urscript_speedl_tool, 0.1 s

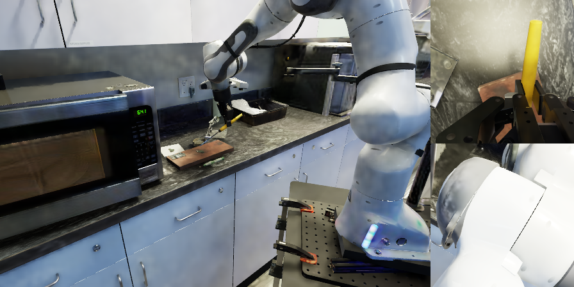R 53 374 1049, 20 98 5, 34 -2 -94, 15. Camera 496, 0 41 91, 100 1 0

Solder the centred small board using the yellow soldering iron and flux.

speedl(in_tool([-0.008, 0.004, 0.035, 0.02, -0.01, -0.07]), a=5)
rq_move(255)
